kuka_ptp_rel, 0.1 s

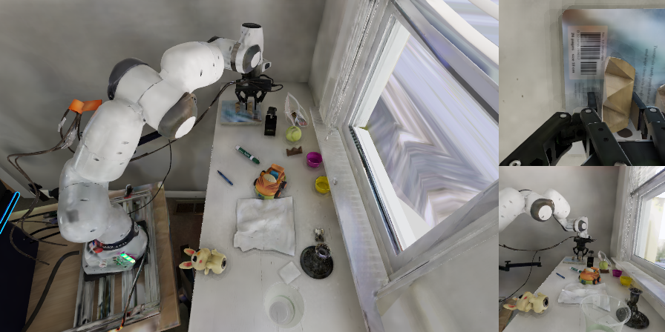R joints 6 39 39 -80 -26 111 -26, 596 395 32, 0 0 -100, -96 29 0, 36. Camera 311 -471 720, 19 60 -77, 95 -31 0

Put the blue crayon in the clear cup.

GRIP(35.8)
